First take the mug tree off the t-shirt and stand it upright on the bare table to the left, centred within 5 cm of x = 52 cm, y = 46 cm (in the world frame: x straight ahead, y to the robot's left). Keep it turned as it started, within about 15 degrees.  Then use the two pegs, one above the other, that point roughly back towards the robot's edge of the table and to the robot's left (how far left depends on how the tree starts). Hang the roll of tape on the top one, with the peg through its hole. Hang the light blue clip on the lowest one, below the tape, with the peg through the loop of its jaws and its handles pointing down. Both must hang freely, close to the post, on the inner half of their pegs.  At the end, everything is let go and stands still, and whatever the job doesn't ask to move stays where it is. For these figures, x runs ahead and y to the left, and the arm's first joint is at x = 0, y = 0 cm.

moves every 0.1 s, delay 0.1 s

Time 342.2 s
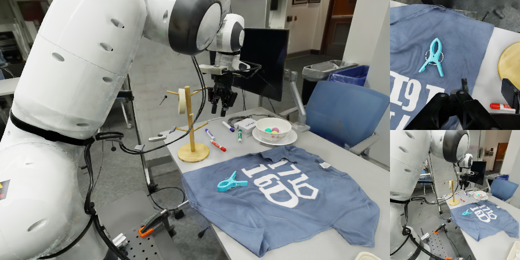C528 R517594440479595479437504578049e486498348

R519550484500490503500
R519551485501490503500
R519551485501490503500
R519551484501489503500
R518551484500489503495
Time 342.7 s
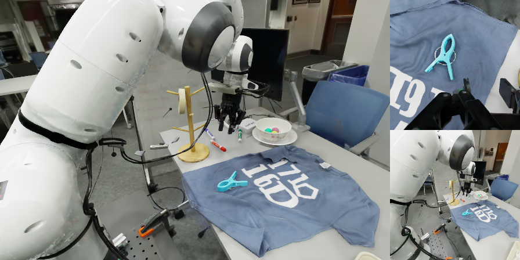C528 R523610432477593473429503570044e492504348

R518550485500489503495
R517548487501490503500
R514537493502492503500
R513532497502493502500
R512528499502494502500
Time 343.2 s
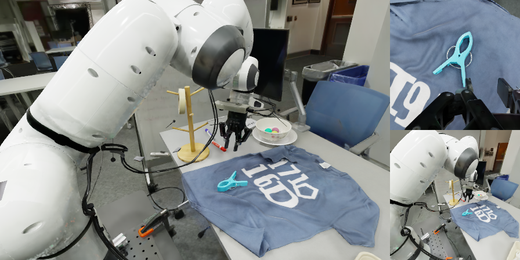C528 R527625425476591467422502563039e496512349

R511527500502494501500
R510525500502494501500
R509524501502495501500
R509521502502495501500
R509519502502496500500
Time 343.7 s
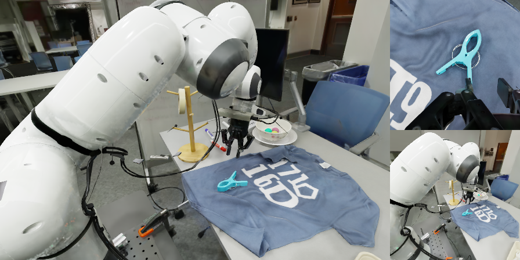C528 R529632423475590465419501559039e498516350

R508518502502496500500
R508518502502496500500
R507518503502496500500
R507515504503496500500
R507513505503497499500
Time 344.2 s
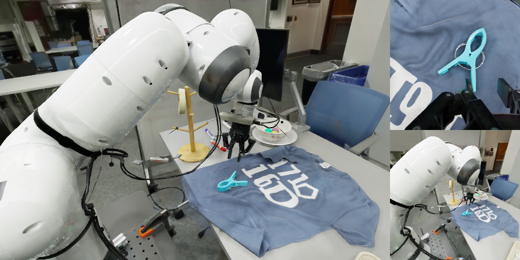C528 R529635422475590464418500558039e499518350

R506510505503497499500
R506509505502497499500
R506509505502497499500
R506509505502497499500
R504508504
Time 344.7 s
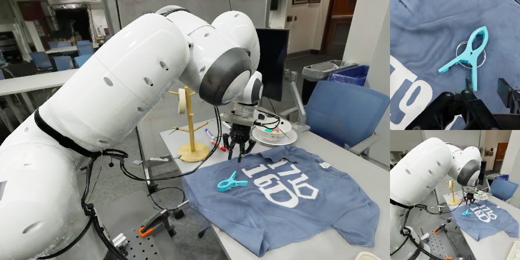C528 R530636422475590465417500556039e500519350

R503506503
R501503502
hold
hold
hold
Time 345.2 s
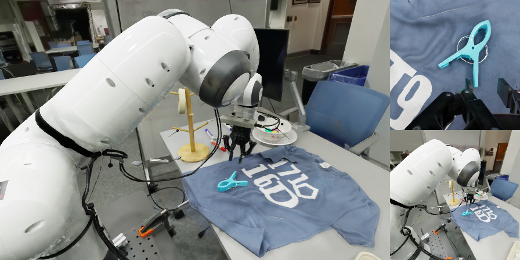C528 R531638423477591465416499555039e500520351

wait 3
R497514494500501500491
R495528490500500500491
R494528490500500500493
R492532489
R491532490
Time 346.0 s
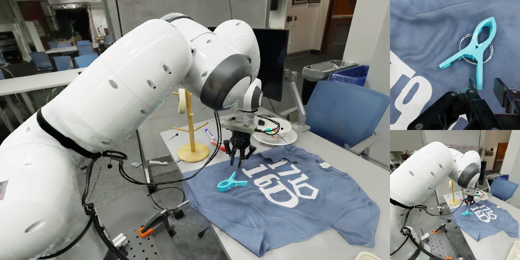C528 R531644421477591465416500554030e500522351

R492527492
R493523493
R494516495
R494511496
R495506498
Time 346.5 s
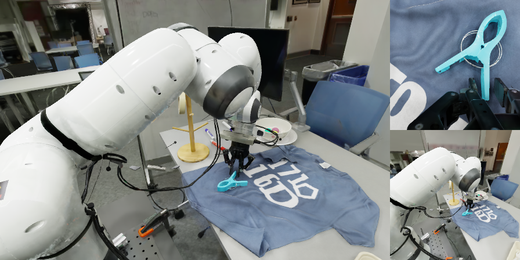C528 R530653419477591465416499554030e502526352

R495503498
R496501498
R496500498
R496500498500502499469
R496500498500502499469
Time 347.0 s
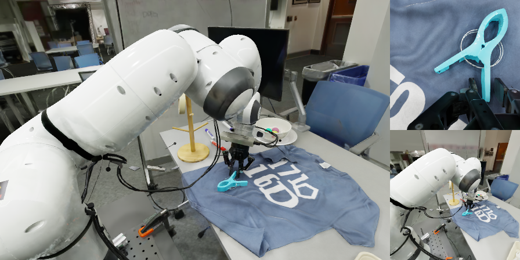C528 R530654419477591465416499554029e502527352

R496500498500502499472
R497499498500502500482
R498498498500501500493
R498498498500501500494
R498497498500500500494
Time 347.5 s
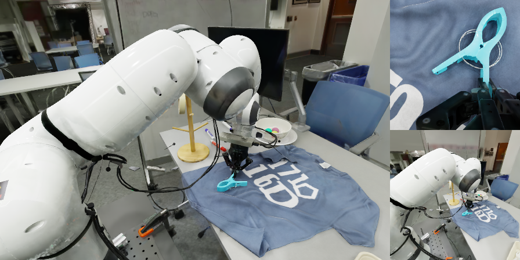C528 R529655419477591465417500555006e502527352

R499497498500500500494
R499497499
R500498500
R500498501
hold
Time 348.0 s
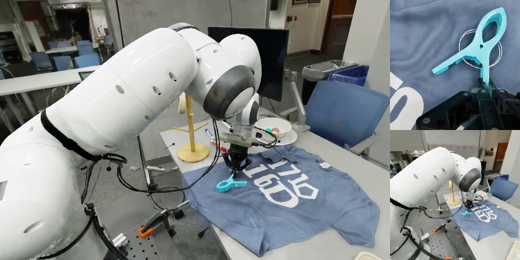C528 R528655418477591465417500555006e502526351

R500495501
R500491500
R500476499
R500462498
R500466497
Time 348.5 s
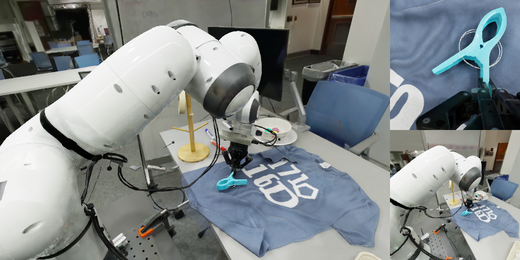C528 R529652419477592467417499555006e502524350

R498475495
R496487494
R494496495498501503494
R494500496498501503494
R495500497498501503494
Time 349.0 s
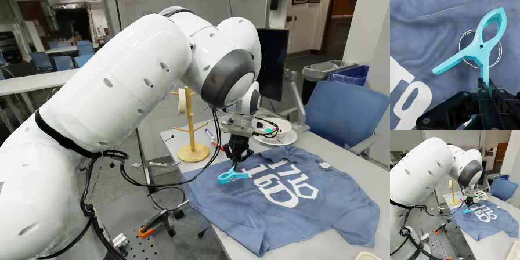C528 R530645419479592467416501554006e501519349

R496499499499501503494
R498499500
hold
R501500502
R502500502
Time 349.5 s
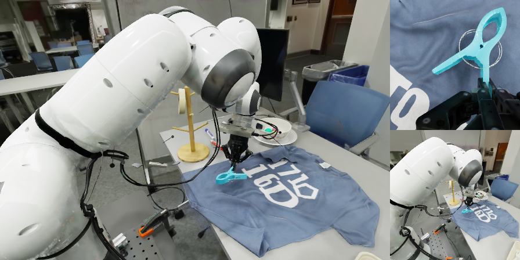C528 R528644418477591466417500556006e501519348

R502500502
R502500502
R501501502
R501501502
R500502502
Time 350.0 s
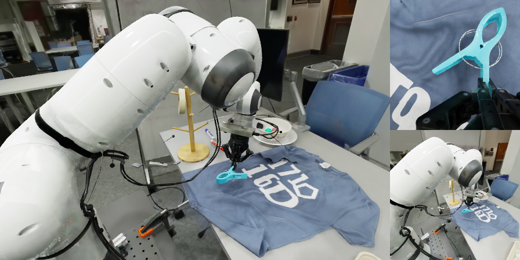C528 R529644418477591466417499556006e501519348

R500502501
R499502501
R499502501
hold
hold
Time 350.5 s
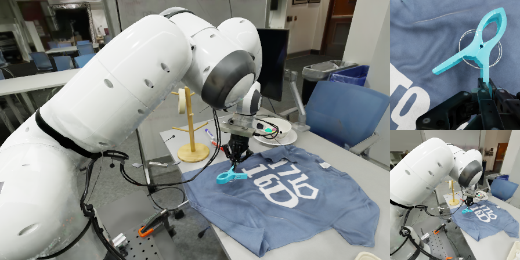C528 R528644418476591466417499555006e501520348

hold
hold
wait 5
R498494496498492497494
R496489493497484495494
R492484487495478493494
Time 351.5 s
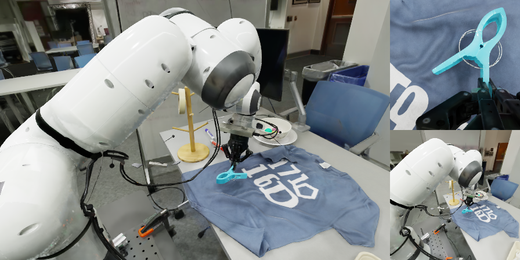C528 R528644419477591465415499553006e501519349

R488480481494474492494
R484479473494472491494
R482478467494472491494
R480480462494471491494
R479482461494471491494
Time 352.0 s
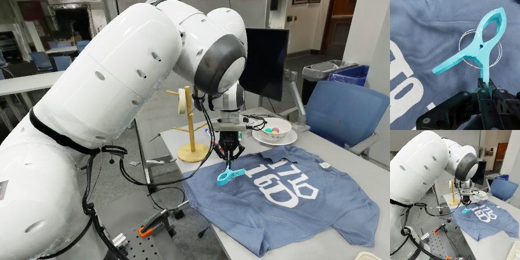C528 R523641415495589455403507525006e496513350

R478484462495471492494
R476485464495471492494
R476486467495471492494
R476487469495471492494
R476487472495471493494
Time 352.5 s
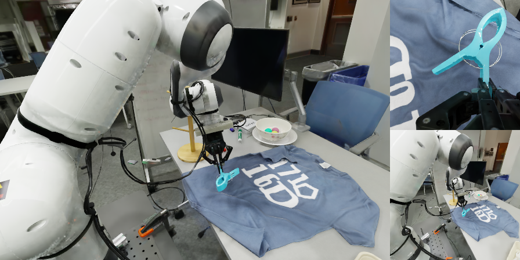C528 R514637405518584449402515491006e489503349

R476487474494471493494
R477488478493471493494
R478488482493471493494
R478488486492471493494
R478487489491472493494
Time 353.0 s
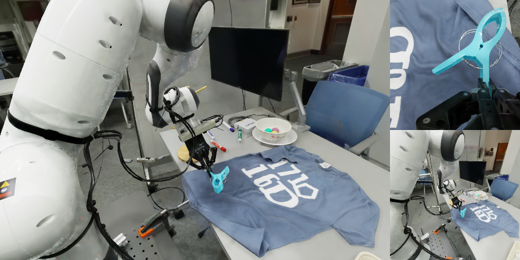C528 R505635399540577450411519457006e482496351

R479486492490472492494
R479486496490472492494
R479487500489473492494
R479487504489473492494
R479488509488473492494
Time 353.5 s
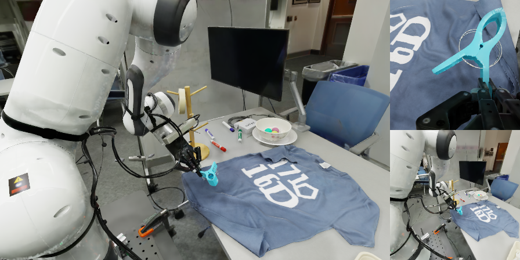C528 R496633400561566457431517429006e474495355

R479490512488473492494
R477492516488474492494
R476495519488474492494
R475497522488475493494
R475498526487475493494
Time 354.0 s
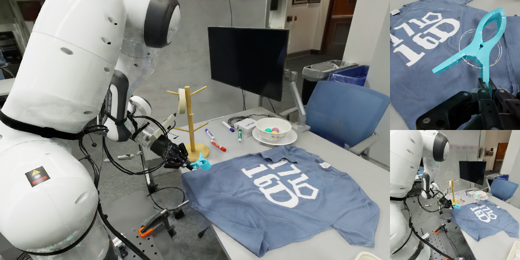C528 R487628406579553470459510409006e466496362

R474498530487475493494
R474499533487475492494
R473500536487476492494
R473501537487476492494
R473501539487476492494
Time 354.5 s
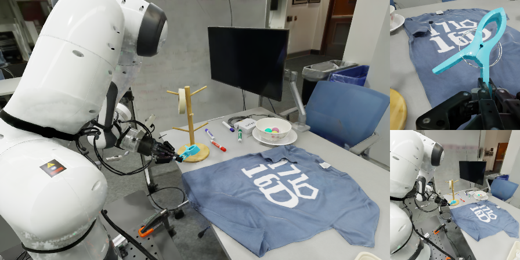C528 R477626417591541488489497401006e458501370

R473502540486476492494
R473502540486477492494
R472502541486477492494
R472502541486477491494
R473503541487476491494
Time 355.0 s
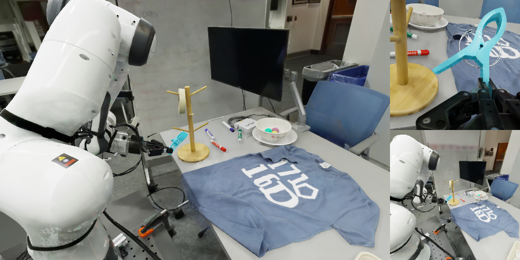C528 R466624432595531509516480403006e450506376

R475504539487477491494
R478504534488479491494
R483504527490483493494
R486505523490485493494
R489505520491487494494
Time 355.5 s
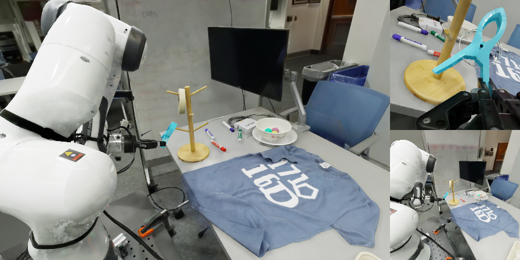C528 R457624445593523529536463414006e444510379

R491506518492488494494
R492507515493489495494
R493507511495491497494
R495508510494490496494
R497508510493489496494
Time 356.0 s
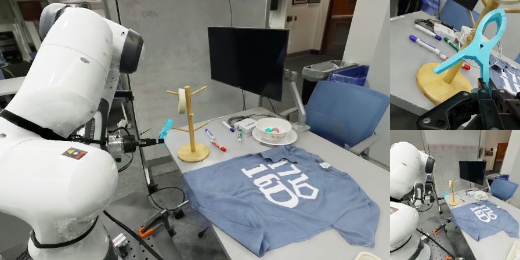C528 R455624451591519537542453422006e442511380

R498509510493489495494
R499511509492488495494
R498511506493490497494
R497510503495492499494
R496509500497494501494
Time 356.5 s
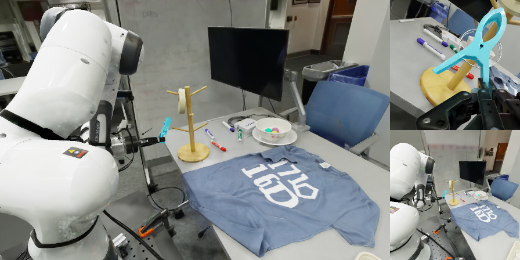C528 R456624454589515544544445429006e441513381

R495508500497495501494
R496508499498495502494
R496508499498495502494
R497507498498496502494
R499504498499498501494
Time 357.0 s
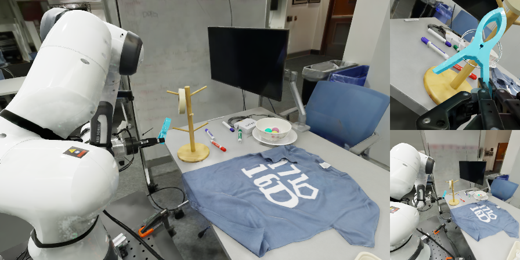C528 R455626455587516546546444432006e441513381

hold
R500498500
R500497500
R500497500
R500497500
R500497500
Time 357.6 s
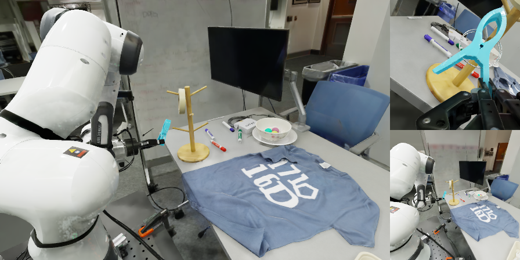C528 R454627455587516547547443433006e441513381

hold
hold
hold
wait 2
R504504498
R507506497501502501494
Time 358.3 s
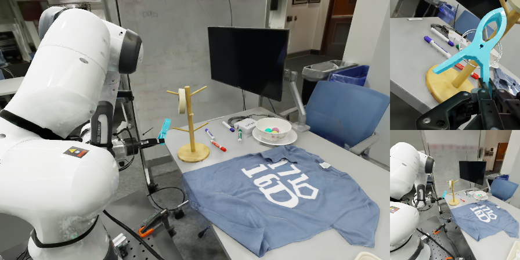C528 R455626455586516548548443433006e441512381

R510508498
R512509499
R513510500
R514511502
R516512503
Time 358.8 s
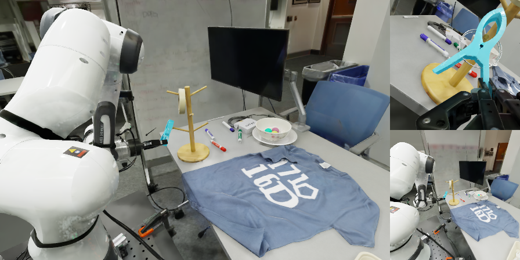C528 R458628454587516546547444432006e442512381

R517513504
R519515505
R521517505
R523519505
R522520505
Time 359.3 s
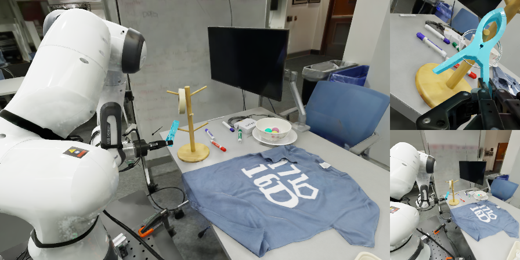C528 R465629455587516547547444432006e443513381

R517518504
R514517504
R512517504
R511516505
R512517505
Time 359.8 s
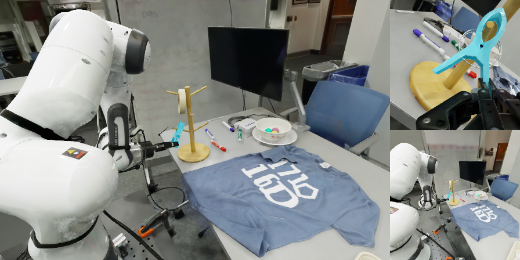C528 R470632455587516547547444432006e445514381

R510516505
R508517504
R506519504
R505520504
R504518504
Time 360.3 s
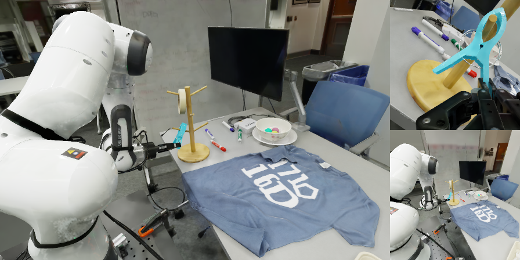C528 R473634455587516547547444432006e446515382

R504516504
R503513505
R503512505
R502511505
R502511503
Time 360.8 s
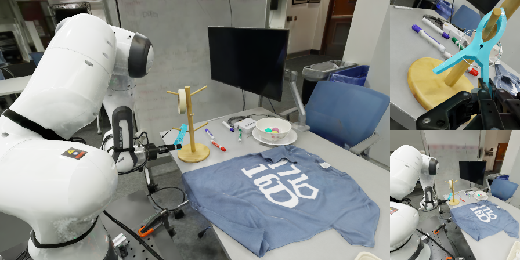C528 R473635456587516547547444432006e447517382

R501508502
R500505501
hold
R499497499
R499496499
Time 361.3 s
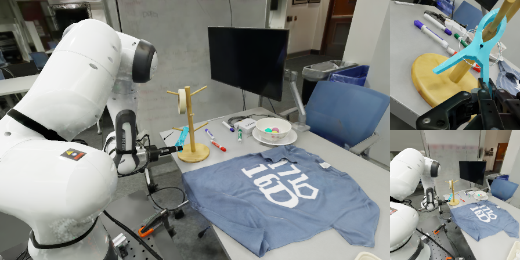C528 R474639456587517546548445431006e448520383

R499496499
R500496498
R500496498
R500497498
R500498498
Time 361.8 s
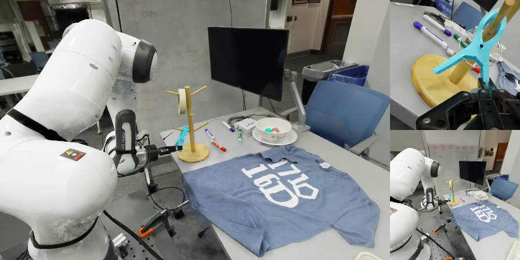C528 R474638457587517546547445431006e448520383

R500498498
R500499498
R499499498499501500537
R499499499499501500537
R500498499500501500535
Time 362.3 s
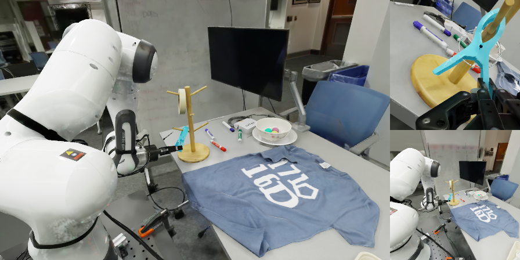C528 R474638456587517546547444432012e448520383

R500499499500501500525
R501499498500501500516
R501499499500501501506
hold
hold
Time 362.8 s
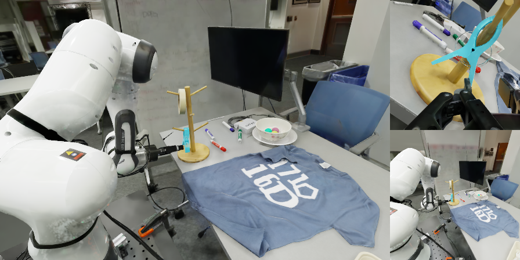C528 R474638456587517546546444431042e448520383

hold
hold
hold
hold
hold
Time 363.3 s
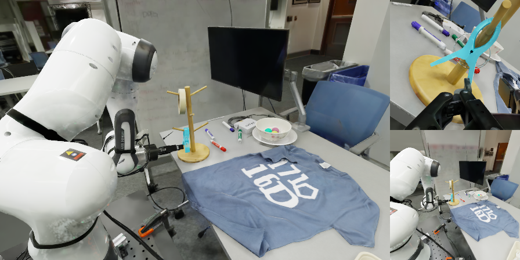C528 R474638456588517545546444431042e448519383

R494501496
R488500492
R482499489
R479496487
R477493485
R477491484
R480491486502499498500
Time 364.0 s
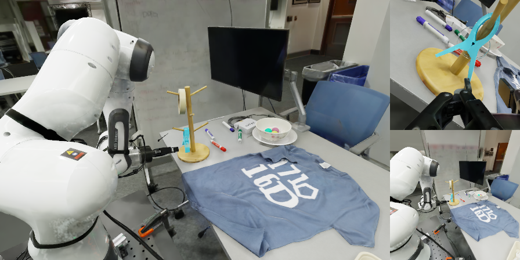C528 R467638452587520545547444432042e446518383

R483492488503499498500
R487493490503500498500
R490493491503500498500
R491493492503500498500
R492493493503500498500
